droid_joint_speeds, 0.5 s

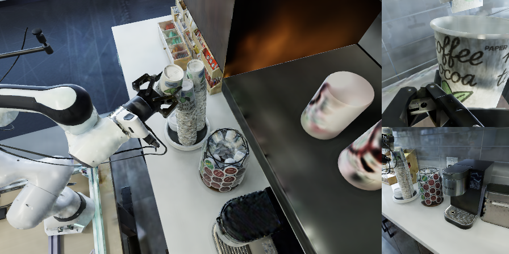R joints -38 -56 30 -149 123 125 -86, 503 122 496, 85 53 4, -52 81 26, 69. Camera 420 -375 1054, 14 50 -86, 96 -28 -1

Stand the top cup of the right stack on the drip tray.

[0.04, -0.03, -0.31, -0.17, -0.27, -0.14, 0.44, 0.22]
